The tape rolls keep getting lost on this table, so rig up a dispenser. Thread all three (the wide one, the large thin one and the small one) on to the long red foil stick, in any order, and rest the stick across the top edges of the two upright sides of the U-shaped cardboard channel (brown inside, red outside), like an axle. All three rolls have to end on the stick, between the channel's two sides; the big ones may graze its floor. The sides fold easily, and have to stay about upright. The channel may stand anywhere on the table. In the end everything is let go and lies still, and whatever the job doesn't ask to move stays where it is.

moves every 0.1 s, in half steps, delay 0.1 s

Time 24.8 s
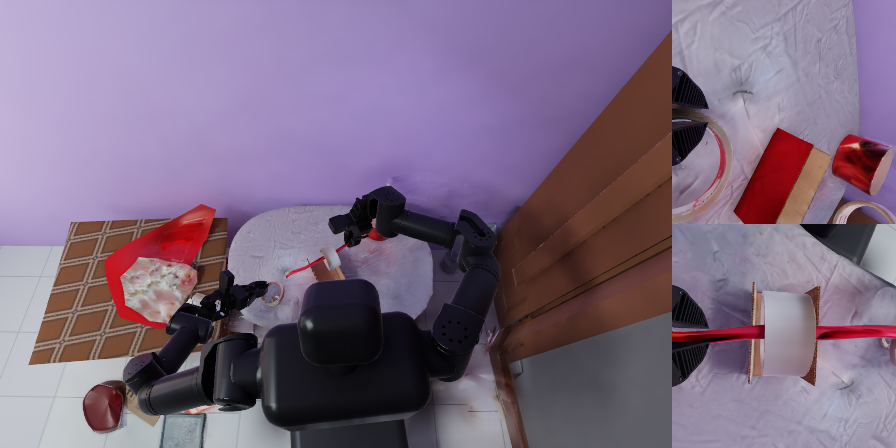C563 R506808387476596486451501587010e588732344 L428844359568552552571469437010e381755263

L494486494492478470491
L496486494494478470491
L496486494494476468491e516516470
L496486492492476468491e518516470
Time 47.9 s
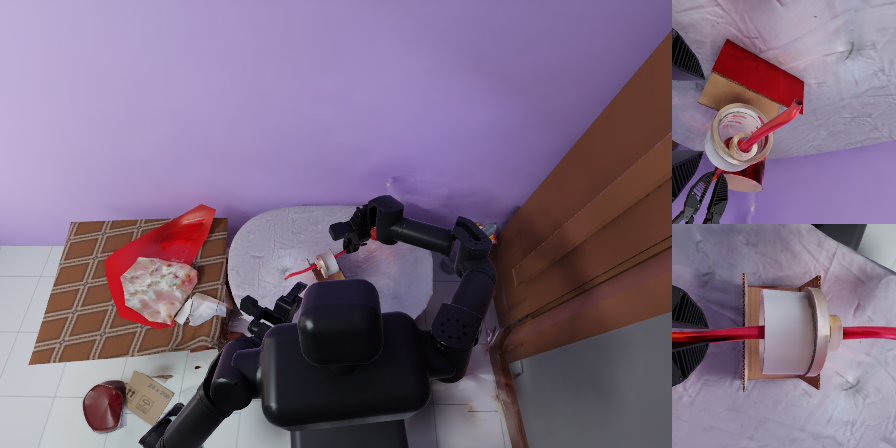C563 R505820385472595486456500590009e587739342 L467812345538561569526421555056e398760231

R500562498496500506492
R504556498496502504492
R502544498496502504492
R500524498
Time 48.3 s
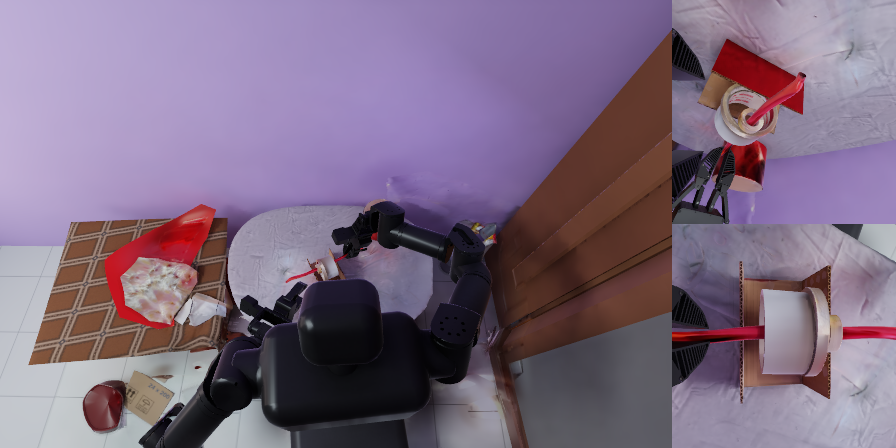C563 R505832385468593484456500590009e585744341 L467812345538561569526421555056e398760231

R500518500
R498518500
R500522498
R500518498500500502492
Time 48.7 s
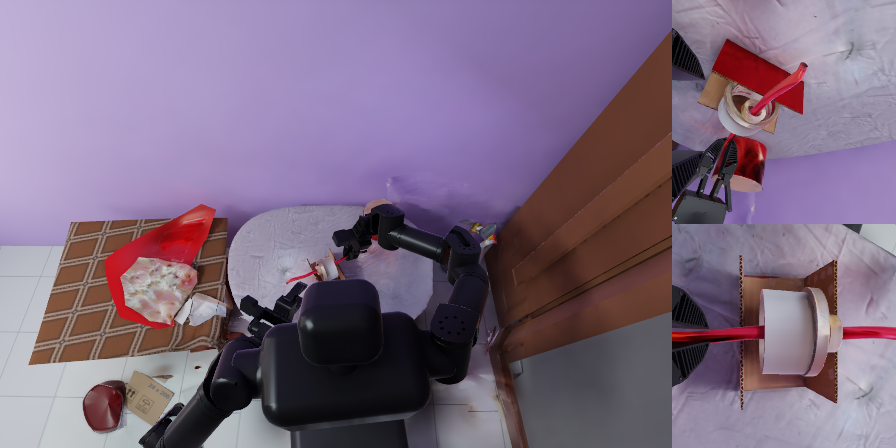C563 R505836385467593483456501590009e583746340 L467812345538561569526421555056e398760231

R500510500
R502510500
R500512502
R498514500
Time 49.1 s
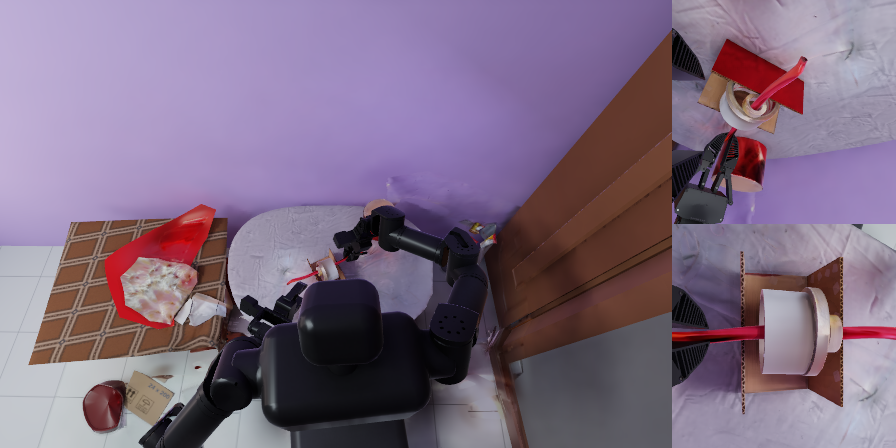C563 R505839385467593484456500590009e583747340 L467812345538561569526421555056e398760231

R500512498
R500506498
hold
hold
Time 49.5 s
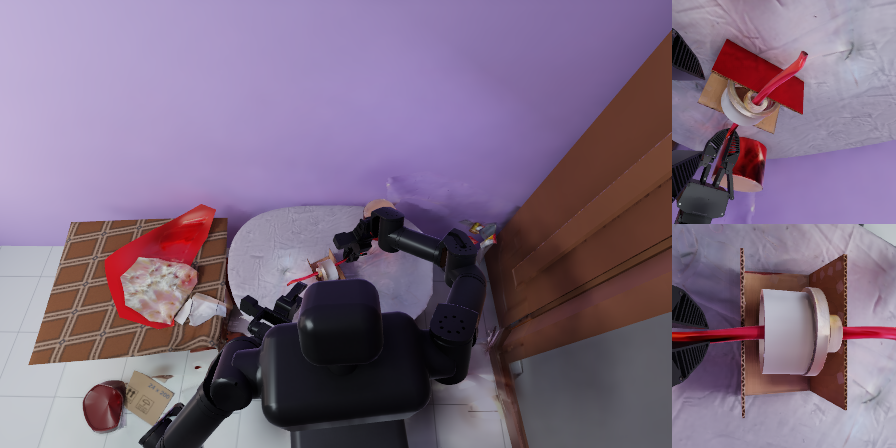C563 R505841385466593484456500590009e582748340 L467812345538561569526421555056e398760231

hold
R500500500500500500534
R500500500500500500534
R500500500500500500528
R500500500500500500512
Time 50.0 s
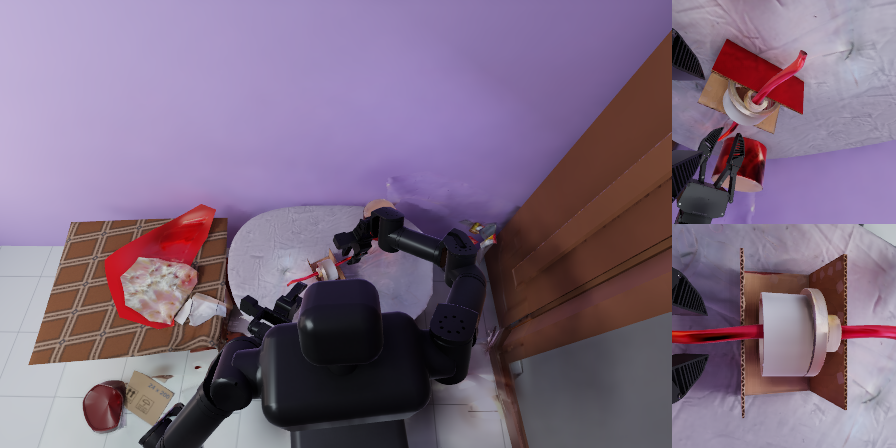C563 R505841385466593484456500590035e582748340 L467812345538561569526421555056e398760231

hold
hold
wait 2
R508478504
R518456508
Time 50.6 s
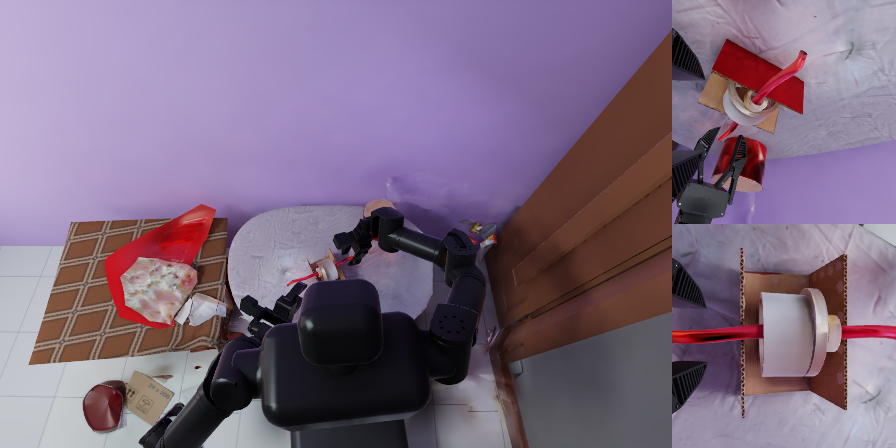C563 R505841385467593483456500590042e583748340 L467812345538561569526421555056e398760231

R530434520500500500508
R534424524500500500508
R540418526502500500516
R542418526502500502513
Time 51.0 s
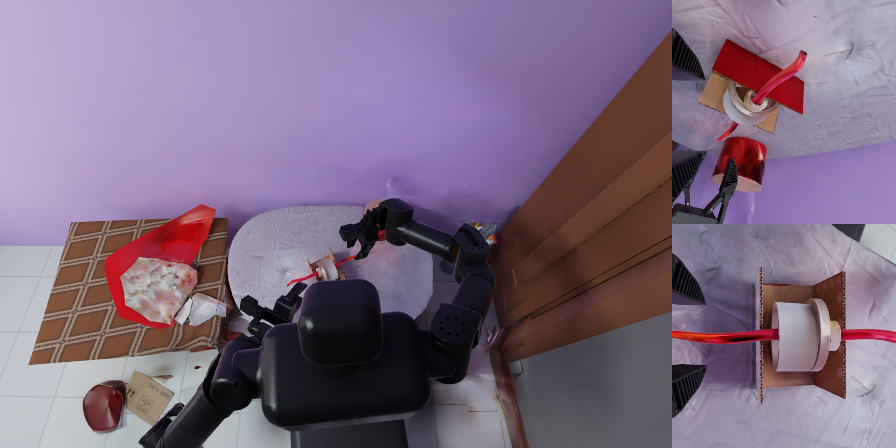C563 R511828387467593483456501590049e588742340 L467812345538561569526421555056e398760231

R526450518500500502509
R506482508
R498496498
hold
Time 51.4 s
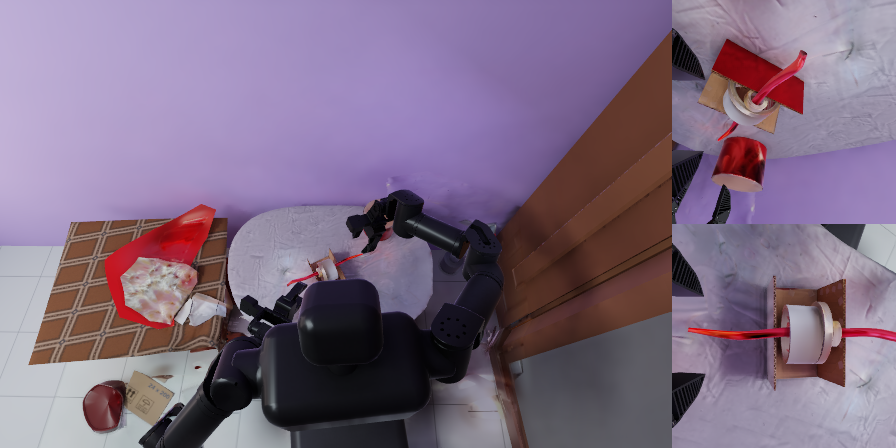C563 R516820390466593483456500590060e593738340 L467812345538561569526421555056e398760231

hold
hold
hold
hold
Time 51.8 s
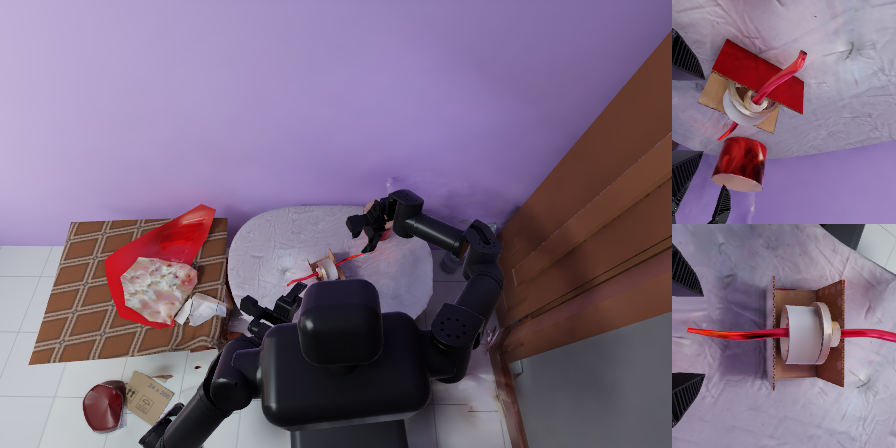C563 R515820390466593483456500590060e593738340 L467812345538561569526421555056e398760231

hold
hold
hold
hold
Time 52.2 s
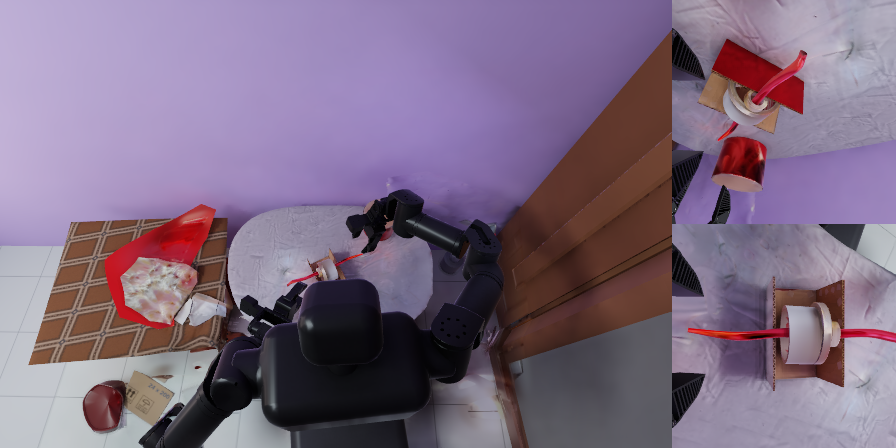C563 R516820390466593483456500590060e593738340 L467812345538561569526421555056e398760231

hold
hold
hold
